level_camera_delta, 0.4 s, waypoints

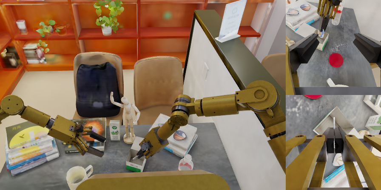R -1 899 609, -36 91 22, -43 -37 83, 1. L -159 771 559, 82 57 -5, 5 -16 -99, 71. Camera 1014, 1 65 76, 100 -1 0

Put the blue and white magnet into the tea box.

R492523505500500500499 L500500500500500501499
